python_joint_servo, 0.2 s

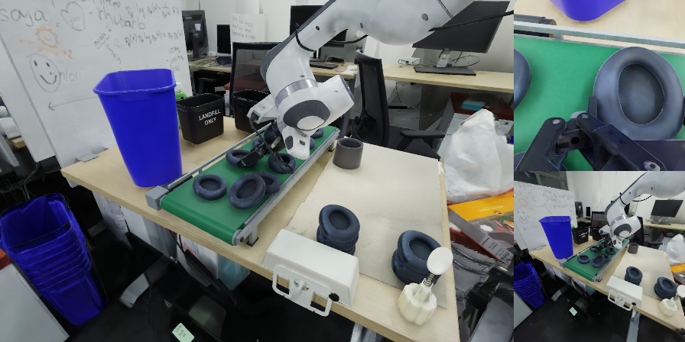R joints -2 46 19 -94 97 172 57, 764 158 94, 61 42 -67, 56 -83 0, 78. Camera 180 481 465, 72 -45 -53, -53 -85 0
arm.servo_j([-0.043, 0.802, 0.327, -1.636, 1.685, 3.004, 0.994])
arm.gripper.move(0.078)

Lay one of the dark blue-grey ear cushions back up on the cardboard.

arm.servo_j([-0.064, 0.682, 0.317, -1.733, 1.730, 2.995, 0.851])
arm.gripper.move(0.055)
